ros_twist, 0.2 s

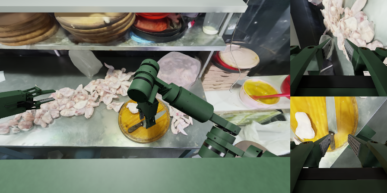R 396 1 118, -3 4 -100, -86 -52 1, 48. L 525 479 165, 68 -41 -61, -53 31 -79, 37. Base. Head 0 55. Camera 113 1 742, 57 0 -82, -1 -100 0

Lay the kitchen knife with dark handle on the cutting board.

finished: true
